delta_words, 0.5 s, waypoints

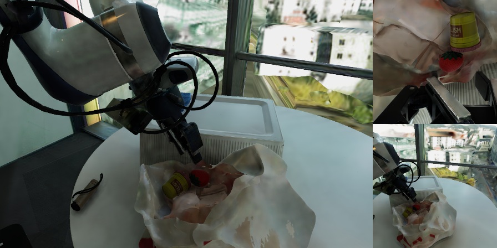R 8 317 457, 38 92 2, -52 20 83, 52. Camera 466, 0 47 88, 100 0 0

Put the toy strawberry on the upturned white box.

R right 21 down 59 near 1 cw 1 open 1
